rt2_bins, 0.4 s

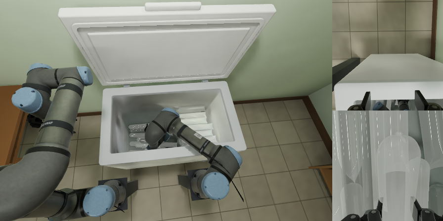R 465 -5 108, 1 1 -100, 99 -14 1, 40. L 351 409 910, 0 0 -100, 100 0 0, 64. Camera 78 1 1688, 38 -9 -92, -11 -99 5

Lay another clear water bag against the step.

0 128 128 127 128 128 128 253 128 128 128 128 128 128 69
